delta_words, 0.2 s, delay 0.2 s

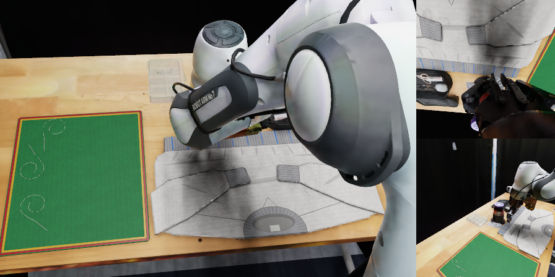R 50 790 584, -2 99 15, -97 1 -22, 19. Camera 856, 6 81 58, 100 -8 0

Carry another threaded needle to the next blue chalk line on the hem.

R left 50 up 50 near 37 tipnear 6 ccw 13 tipright 1 open 1
